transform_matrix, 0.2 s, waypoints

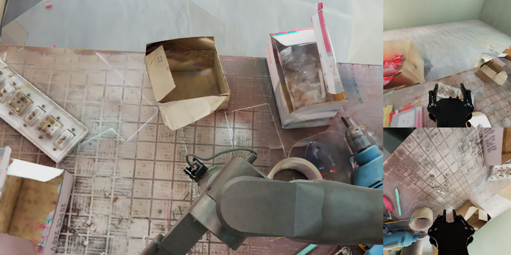R 341 -32 104, 29 9 -95, 57 79 25, 19. L 471 333 212, 80 -23 -56, -26 -96 2, 70. Camera 149 -22 949, 31 3 -95, 9 -100 0
right matrix: -0.772 0.566 0.291 0.341 0.611 0.787 0.091 -0.032 -0.177 0.248 -0.952 0.104; gripper: 0.019
left matrix: 0.543 -0.264 0.797 0.471 -0.128 -0.964 -0.232 0.333 0.830 0.024 -0.557 0.212; gripper: 0.070

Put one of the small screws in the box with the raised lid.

right matrix: -0.853 0.479 0.206 0.336 0.500 0.864 0.060 -0.023 -0.149 0.154 -0.977 0.093; gripper: 0.018
